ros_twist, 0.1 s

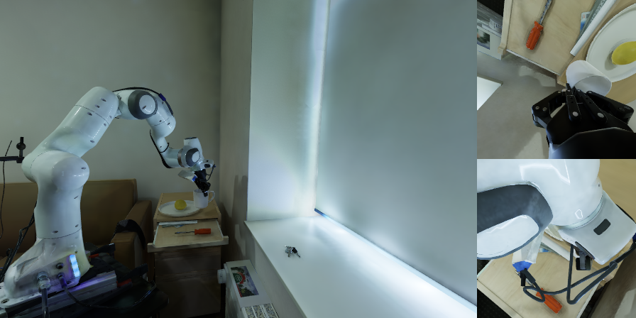R 721 111 179, 30 2 -95, 16 99 7, 7. Camera -214 -848 562, 79 60 -13, 61 -79 0

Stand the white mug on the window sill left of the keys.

twist: {linear: {x: 0.003, y: -0.001, z: 0.001}, angular: {x: 0.00, y: 0.00, z: 0.00}}
gripper: {position: 0.000}
